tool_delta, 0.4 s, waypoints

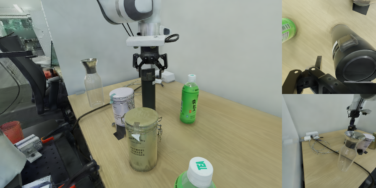R 32 199 595, 0 100 -1, -95 0 32, 88. Camera 380, -2 42 91, 100 5 0

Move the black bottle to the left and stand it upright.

R500499461500500500501
